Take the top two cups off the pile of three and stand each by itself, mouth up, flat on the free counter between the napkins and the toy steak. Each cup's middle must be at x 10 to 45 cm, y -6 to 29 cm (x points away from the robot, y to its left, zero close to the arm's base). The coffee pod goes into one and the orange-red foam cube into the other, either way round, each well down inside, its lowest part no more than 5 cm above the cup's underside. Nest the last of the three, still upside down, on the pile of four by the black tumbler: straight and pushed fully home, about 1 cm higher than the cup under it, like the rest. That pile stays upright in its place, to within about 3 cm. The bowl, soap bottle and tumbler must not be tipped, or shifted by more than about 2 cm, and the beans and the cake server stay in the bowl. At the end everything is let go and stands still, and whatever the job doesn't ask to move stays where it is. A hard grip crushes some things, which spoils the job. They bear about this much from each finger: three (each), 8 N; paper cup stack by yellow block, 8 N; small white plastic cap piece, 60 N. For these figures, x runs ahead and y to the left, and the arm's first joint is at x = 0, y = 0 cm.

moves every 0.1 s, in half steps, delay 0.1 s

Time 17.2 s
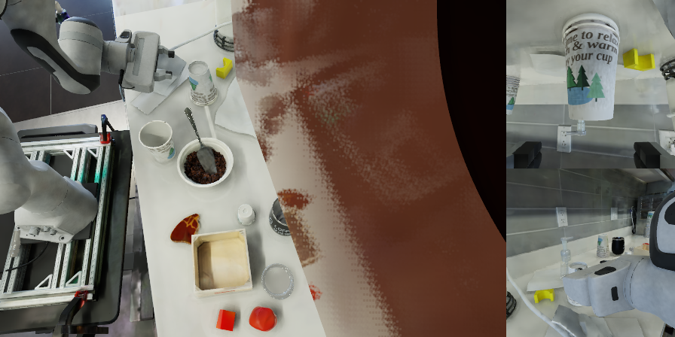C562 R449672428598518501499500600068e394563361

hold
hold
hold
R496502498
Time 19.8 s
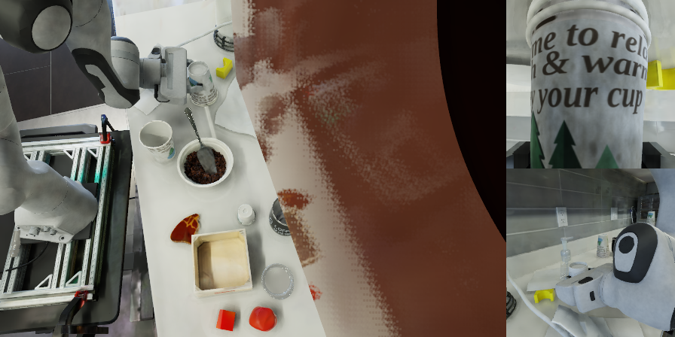C562 R468686428598518508492501600068e413572365

R504524505
R504524505
R504524505
R504524505
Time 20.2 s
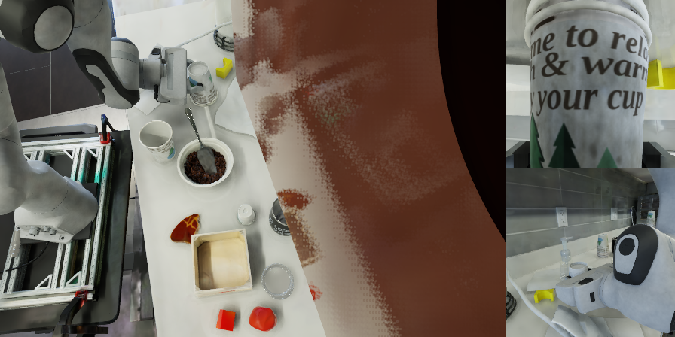C562 R468686428598517508492501600068e413572365

R504524505
R504522505
R502522506
R502522506
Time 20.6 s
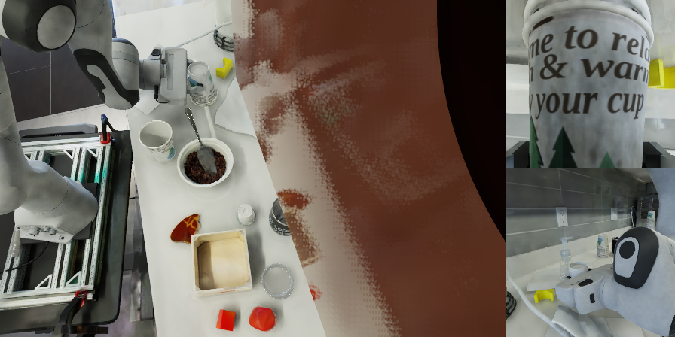C562 R469686428599515507493501600068e413573366

R502522506
R502522506
R502522506
R501522504
R501522504
R501522504
R501522504
R500510500
R496500495
R496472495
R495442494
R495412494
R495382491
R495362488
R491356484
